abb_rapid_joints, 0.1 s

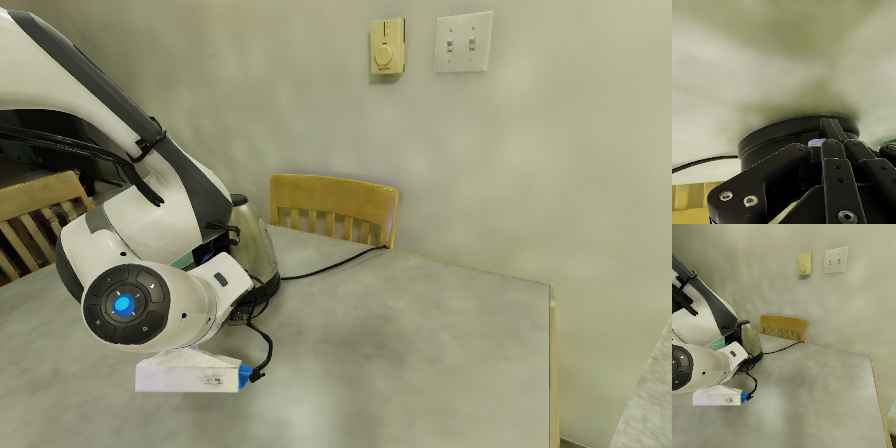R joints -21 30 9 -128 105 147 -141, 570 -32 46, 55 48 -69, -51 84 18, 0. Camera 279 -473 460, 76 46 -45, 48 -87 -8
MoveAbsJ [-20.8,29.6,9.1,-128.5,104.9,146.8,-141.3], vmax, fine, tool0;
g_MoveTo 0.3;

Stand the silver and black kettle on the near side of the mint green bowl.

MoveAbsJ [-19.1,12.8,8.6,-138.2,76.7,153.3,-113.5], vmax, fine, tool0;
g_MoveTo 42.0;
